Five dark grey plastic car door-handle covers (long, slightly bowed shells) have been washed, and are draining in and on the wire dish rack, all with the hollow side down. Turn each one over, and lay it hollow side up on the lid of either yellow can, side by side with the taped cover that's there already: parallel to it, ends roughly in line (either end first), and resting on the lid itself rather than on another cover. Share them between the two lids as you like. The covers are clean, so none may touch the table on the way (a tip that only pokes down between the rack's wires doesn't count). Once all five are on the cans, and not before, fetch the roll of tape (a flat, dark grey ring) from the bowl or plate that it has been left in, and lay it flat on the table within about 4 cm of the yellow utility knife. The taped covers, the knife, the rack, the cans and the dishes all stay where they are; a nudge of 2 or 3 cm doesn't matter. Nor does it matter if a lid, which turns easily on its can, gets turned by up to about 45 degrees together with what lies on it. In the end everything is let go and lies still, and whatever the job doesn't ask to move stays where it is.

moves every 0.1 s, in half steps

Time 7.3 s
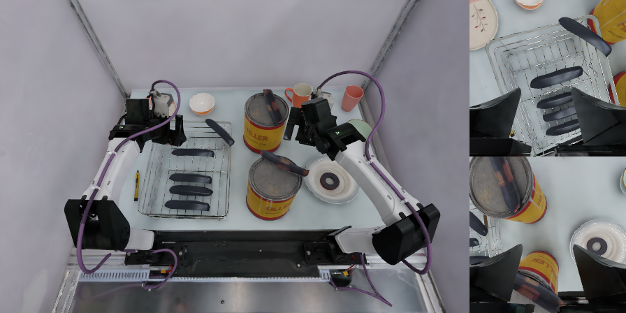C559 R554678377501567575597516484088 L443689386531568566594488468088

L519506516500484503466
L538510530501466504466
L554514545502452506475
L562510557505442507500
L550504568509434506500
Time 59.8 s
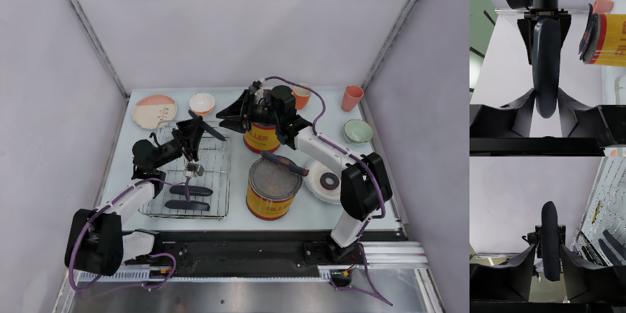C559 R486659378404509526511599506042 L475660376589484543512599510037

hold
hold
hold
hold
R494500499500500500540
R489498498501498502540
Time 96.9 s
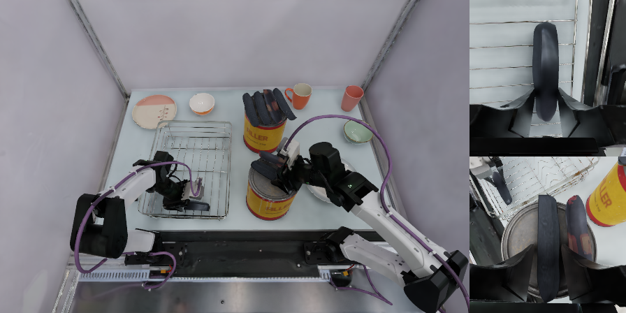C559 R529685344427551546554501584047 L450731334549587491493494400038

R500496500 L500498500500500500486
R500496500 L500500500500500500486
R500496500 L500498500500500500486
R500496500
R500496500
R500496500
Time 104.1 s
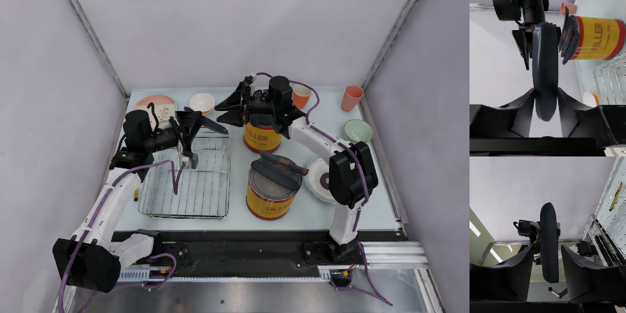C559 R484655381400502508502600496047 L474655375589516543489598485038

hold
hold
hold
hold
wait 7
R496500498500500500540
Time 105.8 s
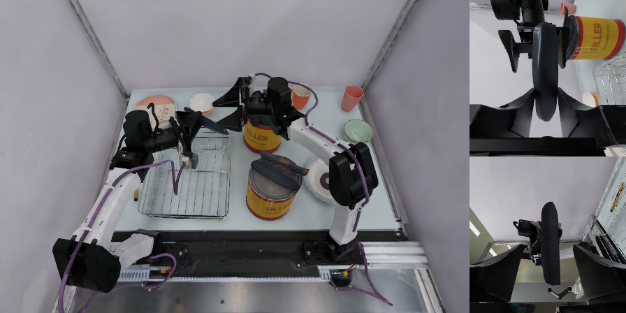C559 R482654380400502509502600497087 L474655375589516543489598485038

R472502471
R474498474
R479498478
R482498481
R483502483
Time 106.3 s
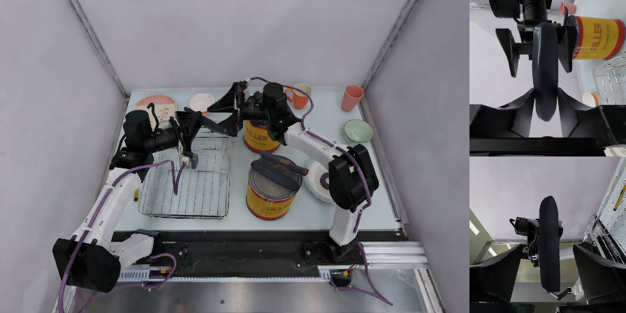C559 R479655375400501508501600497087 L474655375589516543489598485038

R483504483
R482504481
R485502482
R488500486
R491500491
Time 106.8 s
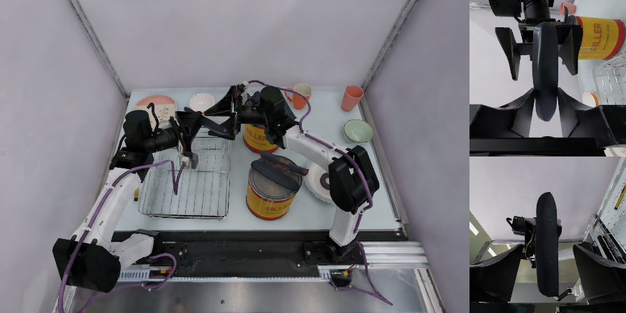C559 R477656373400501509501600497087 L474655375589516543489598485038

R494500495
R494500495
R494500495
R495498496
hold
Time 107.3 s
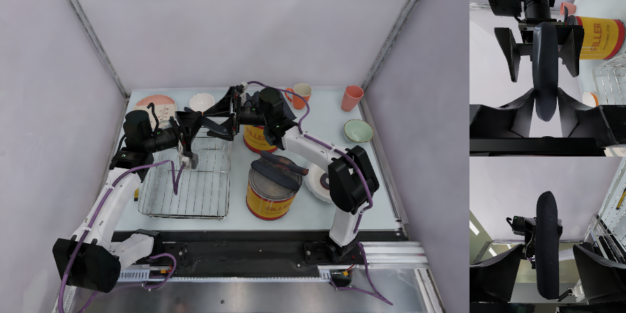C559 R476656372400500509500600497087 L474655375589516543489598485038

hold
hold
R501500502500500500460
R501502502500500500460
R501502502500500500460
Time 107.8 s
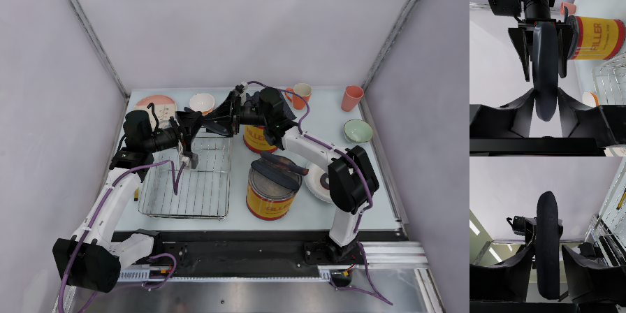C559 R476656372400500509500600497047 L474655375589516543489598485038

R500502500500500500475
R500502500500500500480
R501502502500500500487
R501502502500500500487
R501502502500500500487
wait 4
L500500500500500500514
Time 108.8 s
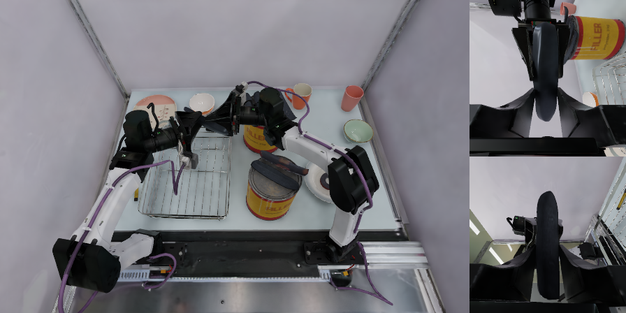C559 R476656372400500509500600497038 L474655375589516543489598485038

L500500500500498500513
L500500500500498500512
hold
hold
hold
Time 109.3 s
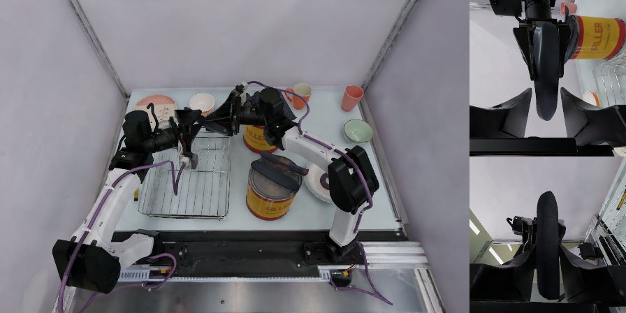C559 R476656372400500509500600497038 L474655374588516544489598485050

R521506502508500494490 L486500480491500494500
R542510505516500489490 L471498459488502489500
R558516486529498479490 L468494451478504479500
R568518464538498474490 L474490452472508471500
R568520437547494469490 L491494462463512465500
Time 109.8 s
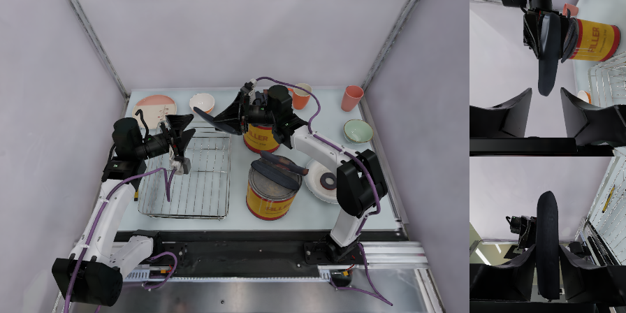C559 R484657372401506512507599509038 L469654369589512545498597478050

R564526421550492467490 L498496472460514460500
R562536417551490464490 L498490477458514458500
R562548422548492461490 L497480478462512456500
R563552426547494459490 L497472475463512455500
R563556429546496458490 L497472475465512456500
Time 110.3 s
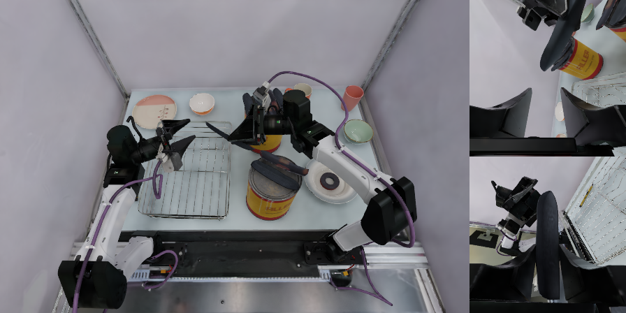C559 R496657357402518512522589539038 L467655365592500540520586454050

R563556429548496457490 L496470476465512456500
R563558429548496457490 L494468477465512456500
R562558425548496457490 L494470477465510456500
R563558426546496458490 L492472479463510458500
R564558428545496456490 L492472481463510458500
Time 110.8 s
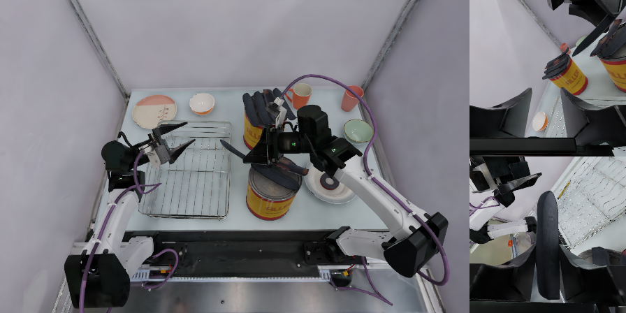C559 R507660344407532520537567564038 L467652362592486537537566435050

R565556432545496456490 L490472482463508458500
R566556434547498455490 L490476482463508458500
R567558436547498455490 L487476482463506458500
R568556437545498453490 L485474486462502456500
R565552447542500456490 L484474492465500456500
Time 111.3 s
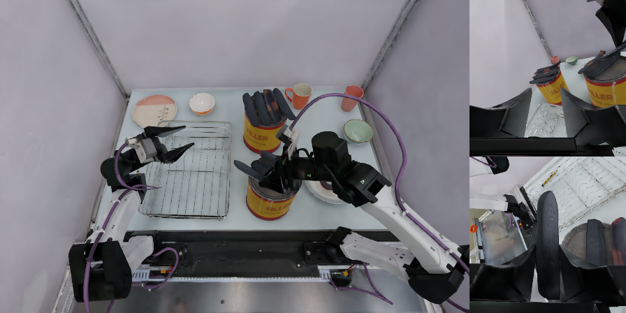C559 R518663329413540529544537582038 L466650357590475537544540420050

R552548466532502463490 L485476496472498464500
R548552478528504463490 L483478500473498465500
R544552489525506466490 L482480503474498467500
R541548488523504467490 L482482505474496467500
R533538494518504473490 L486486508479496473500
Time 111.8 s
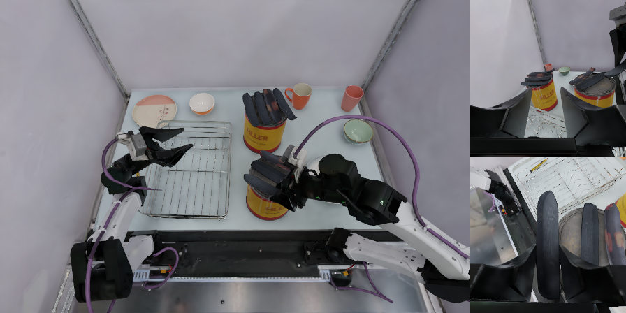C559 R524667322419546536547517587038 L465648355586467539547522414050

R526534509514504478490 L484486509481496477500
R517536517511504480490 L484486509485494479500
R515536518509502481490 L485486506486494480500
R511534519508502484490 L486488508486494480500
R511528519508500487490 L485486506486494480500
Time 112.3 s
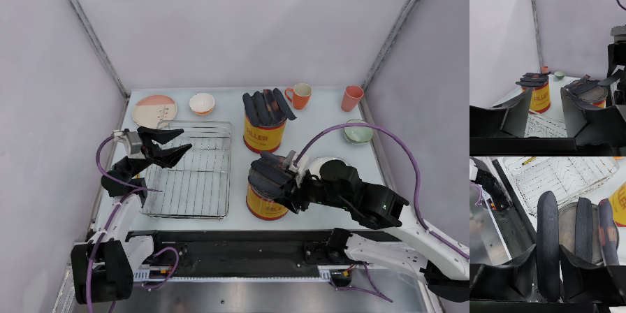C559 R527671323422548540549507587038 L464647354583463542547508412050

R509526520508500487490 L484488509486494480500
R505518518508500490490 L485490510489494484500
R500512510506498491490 L486490512494494487500
R497508507504496495490 L486490512498492490500
R497506507504498495490 L488492511499492491500
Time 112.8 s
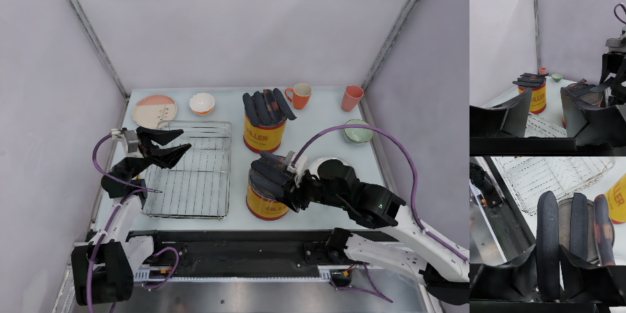C559 R529673325425550542550503586038 L464647354581461543547501412050

R497506507 L486492512500492493500
R496504505 L490494510498494494500
R497504507 L493494507
R498502504 L498498504
hold
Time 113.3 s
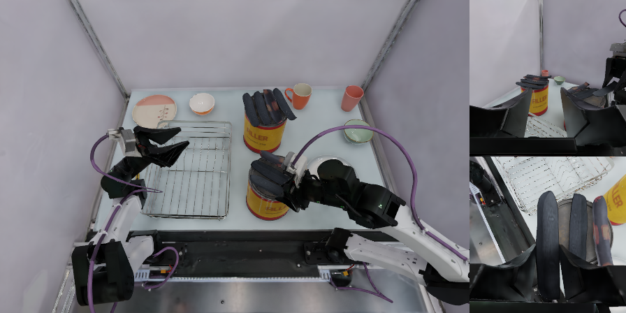C559 R529673325424550542549501587038 L462646355579459546550499414050

hold
hold
hold
R489516512 L501502502501500502537
R482526523 L501502502501500502537
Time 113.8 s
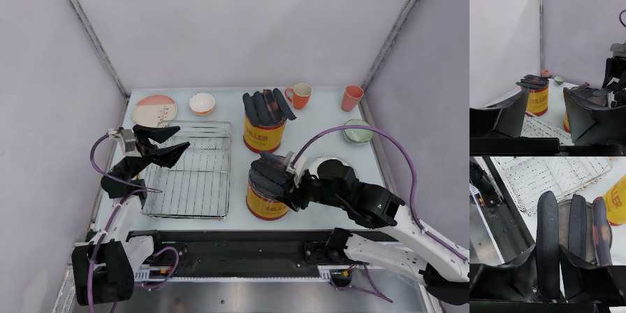C559 R528674326425550543550501587038 L462646356578459546550499414072

R477532526499502498490 L500500500501500502527
R477528523
R480518517
R485512513
R489508508
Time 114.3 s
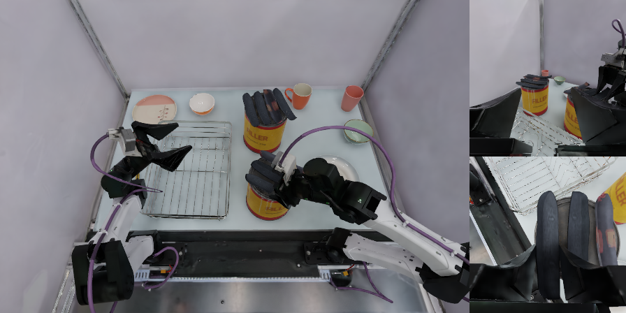C559 R525681331428553544552500586038 L462646356578459546550499414086

R491506504
R493508500
R494512499
R496512498
R495504496
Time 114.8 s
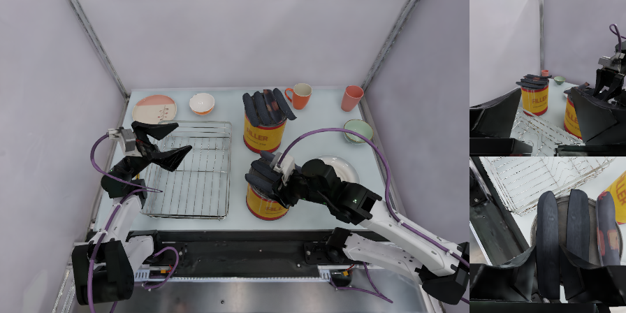C559 R525685332428553544552500585038 L462646356578459546550499414086

R495498493499496506490
R495492493499496506490
R497492492499496506490
R497492492498496504490
R497494492
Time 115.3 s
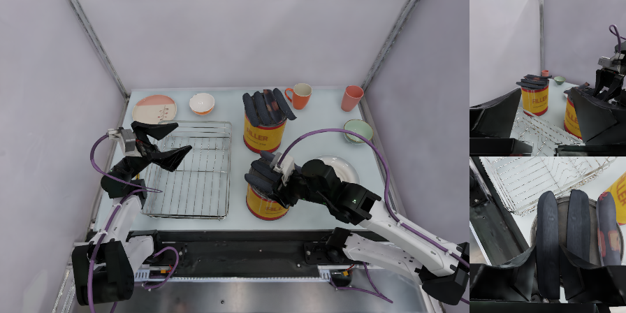C559 R525685332427553544552500586038 L462646356578459546550499414086

R497494492
R498496494
R499496496
hold
hold
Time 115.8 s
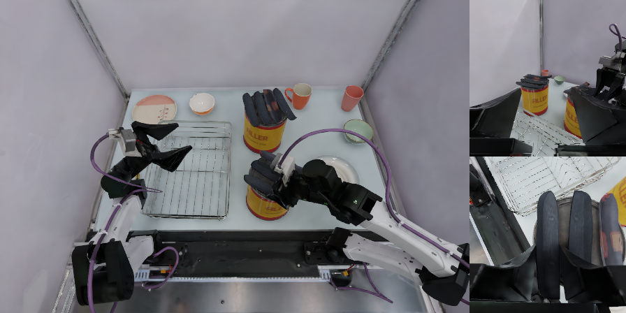C559 R524684331426552543550501586038 L462646355579459546550499414086

hold
hold
R500500500500502500514
R500500500500502500509
R501500502500502500508
hold
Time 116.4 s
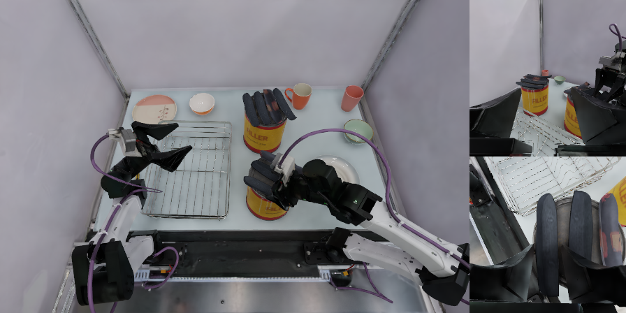C559 R524684331426552543550501586047 L462646355579459546550499414086

hold
hold
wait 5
R500478500
R500456500
R505430504
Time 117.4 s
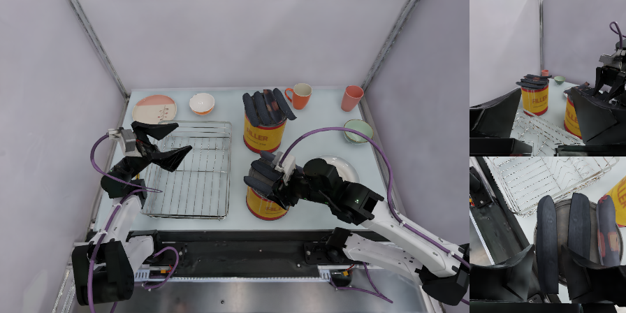C559 R524681331425551543551501586047 L462646355579459546550499414086

R509418506
R531432513495504493500
R548450515489504488500
R568472521486504483500
R575486520483500483500
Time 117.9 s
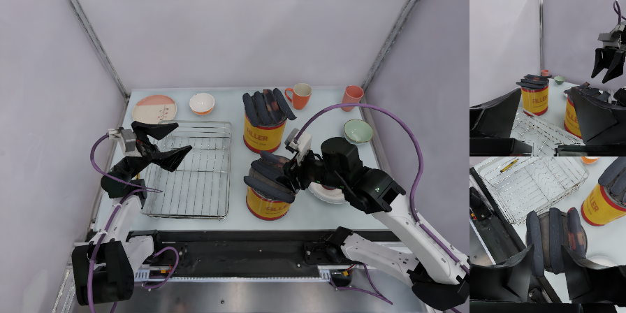C559 R532665338430549552560501580047 L462646355579459546550499414086

R566502510483496483500
R564510504481492484500
R562512505482490485500
R569510511482490485500
R549508504486488490500
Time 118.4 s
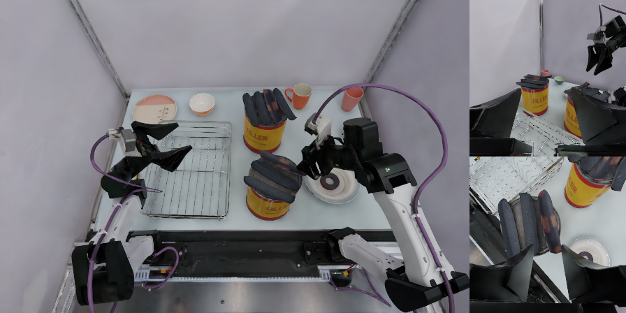C559 R547665346439559553568503574047 L462646355579459546550499414086

R544508501487486492500
R546508502485486493500
R562502512487492492500
R545500508489492495500
R541512506487490495500
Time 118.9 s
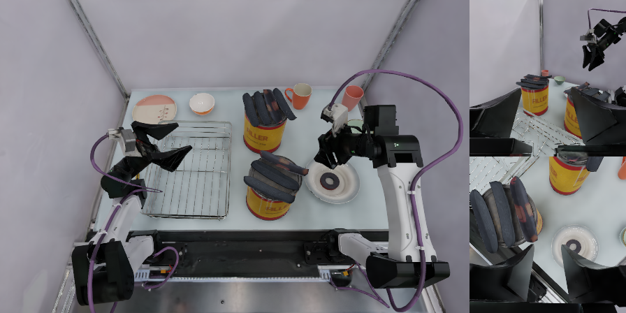C559 R561666353447567552572503569047 L462646355579459546550499414086

R542516505484490494500
R552514515484496494500
R554532518483500493500
R548548513481502491500
R535546505483500493500
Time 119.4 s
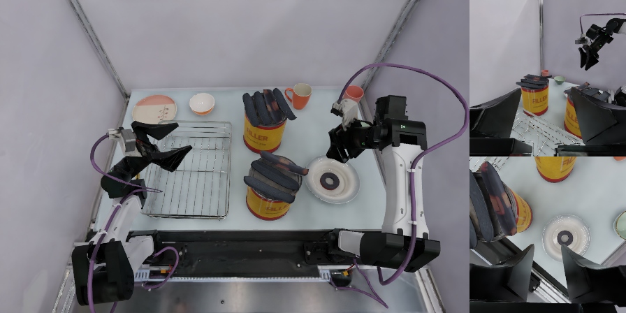C559 R572669358453573550576504565047 L462646355579459546550499414086

R531566503481504491500
R528586502479508491500
R527596503478510489500
R525596507481512487500
R521596512484514487500
